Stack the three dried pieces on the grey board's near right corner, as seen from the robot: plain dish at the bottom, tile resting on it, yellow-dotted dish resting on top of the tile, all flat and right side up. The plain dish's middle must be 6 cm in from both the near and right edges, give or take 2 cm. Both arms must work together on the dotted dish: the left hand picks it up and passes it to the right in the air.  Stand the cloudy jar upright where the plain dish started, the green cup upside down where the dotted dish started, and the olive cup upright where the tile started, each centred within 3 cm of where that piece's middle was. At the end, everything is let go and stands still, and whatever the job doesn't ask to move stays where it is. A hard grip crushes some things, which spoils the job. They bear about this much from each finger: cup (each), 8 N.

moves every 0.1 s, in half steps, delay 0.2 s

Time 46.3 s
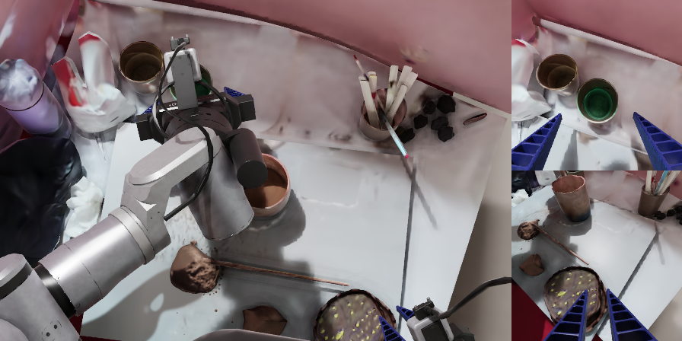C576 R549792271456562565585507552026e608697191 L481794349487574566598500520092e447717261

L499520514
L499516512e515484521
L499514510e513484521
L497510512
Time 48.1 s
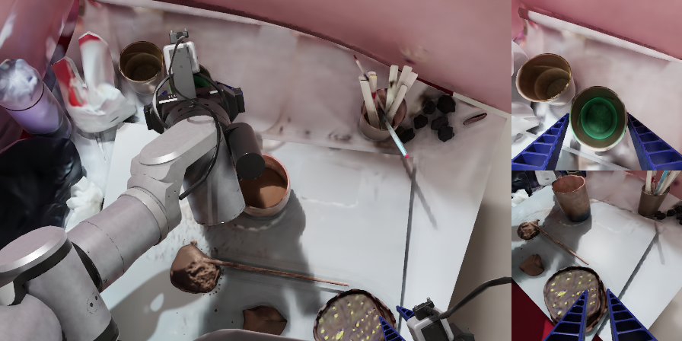C576 R549792271456562565585507552026e608697191 L480803354487574566598500520074e456712267

L500500500500500500495
L500500500500500500495
L500500500500500500495
L500500500500500500495
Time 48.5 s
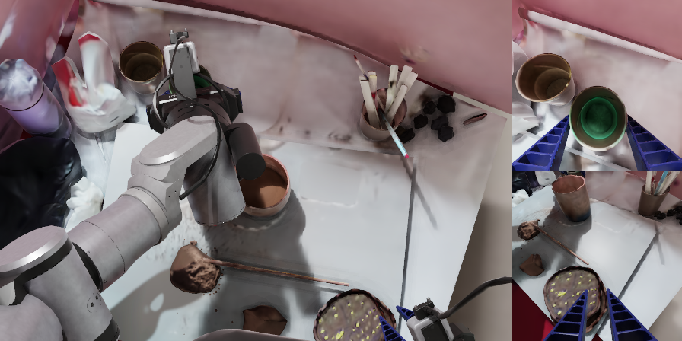C576 R549792271456562565585507552026e608697191 L480803354487574566598500520067e456712267

L500500500500500500495
L500500500500500500495
L500500500500500500495
L500500500500500500495
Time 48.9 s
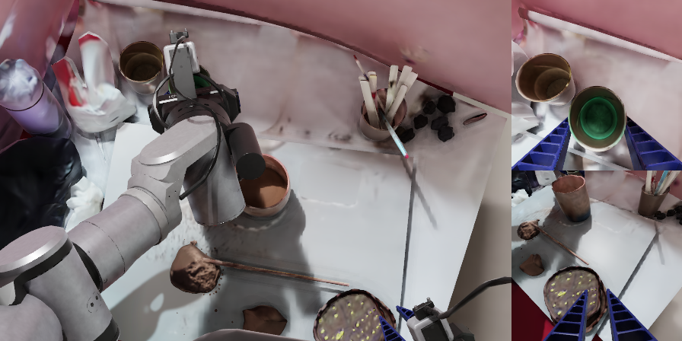C576 R549792271456562565585507552026e608697191 L480803354487574566598500520062e456712267

L500500500500500500495
L500500500500500500508
hold
hold
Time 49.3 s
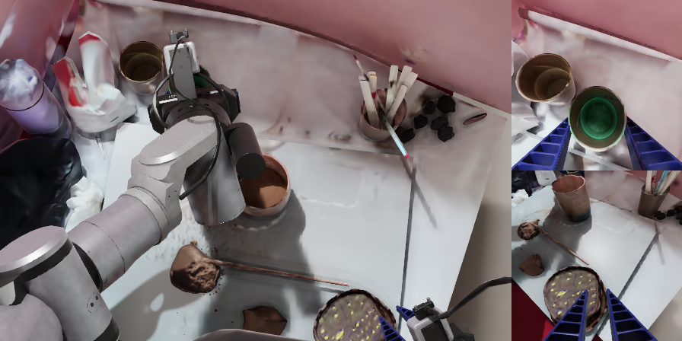C576 R549792271456562565585507552026e608697191 L480803354487574566598500520061e456712267

hold
L500490500
L502482500
L502464498
L504448498
